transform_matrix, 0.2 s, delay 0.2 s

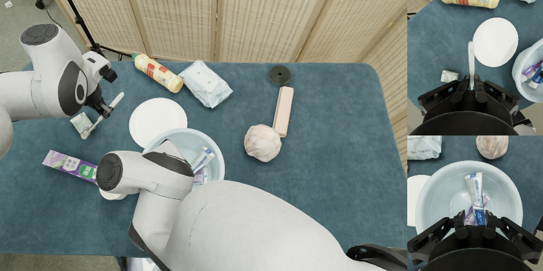R 403 82 88, 23 -28 -93, -71 -70 3, 53. L 555 333 146, 0 -1 -100, -47 -89 1, 11. Camera 234 -8 851, 37 4 -93, 11 -99 0
right matrix: 0.661 -0.713 0.233 0.403 -0.656 -0.700 -0.281 0.082 0.364 0.033 -0.931 0.088; gripper: 0.053
left matrix: 0.885 -0.465 -0.001 0.555 -0.465 -0.885 -0.006 0.333 0.002 0.006 -1.000 0.146; gripper: 0.011

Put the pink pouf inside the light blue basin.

right matrix: 0.611 -0.766 0.202 0.398 -0.736 -0.643 -0.211 0.056 0.291 -0.020 -0.956 0.159
left matrix: 0.924 -0.382 -0.004 0.466 -0.382 -0.924 -0.006 0.310 -0.001 0.007 -1.000 0.143; gripper: 0.000
